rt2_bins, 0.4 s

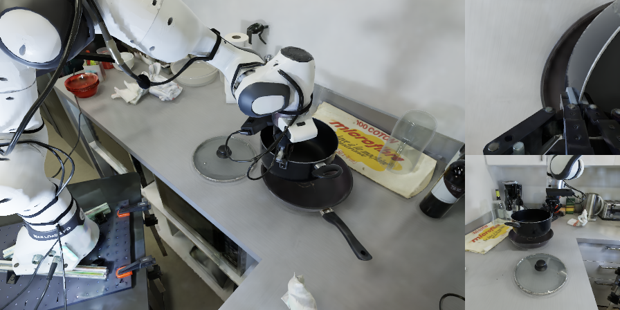R 632 -28 186, 5 1 -100, 71 70 5, 4. Camera 322 -529 779, 21 69 -70, 96 -29 0

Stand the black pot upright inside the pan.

0 146 112 101 128 127 127 255
